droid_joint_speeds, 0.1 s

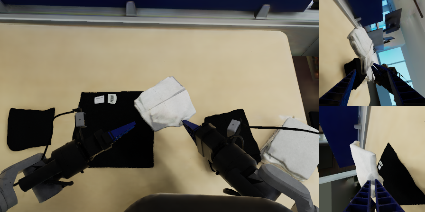R joints -13 -53 42 -127 4 27 47, 397 -56 199, 76 53 -38, -31 -22 -93, 10. L joints -16 65 -53 -100 27 -35 -2, 375 105 219, 60 -80 0, -21 -16 96, 68. Camera 137 14 889, 41 2 -91, 4 -100 0

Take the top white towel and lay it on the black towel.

[0.00, 0.00, 0.00, 0.00, 0.00, 0.00, 0.00, 1.00, -0.07, -0.05, -0.03, 0.03, -0.02, 0.01, -0.01, 0.33]
